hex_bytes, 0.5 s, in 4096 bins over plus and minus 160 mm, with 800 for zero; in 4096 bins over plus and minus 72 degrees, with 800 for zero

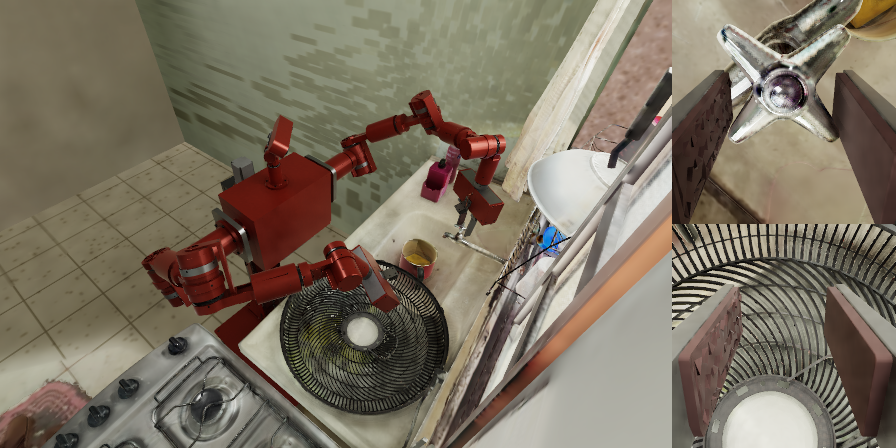R 161 806 534, 54 82 20, 35 -1 -94, 32. L 402 770 753, 0 100 1, -28 -1 96, 39. Base. Head 42 34. Camera 997, 0 71 71, 100 0 0

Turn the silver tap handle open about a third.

800800800800800800A9D8198268007EE803240FFF7FD800805800800
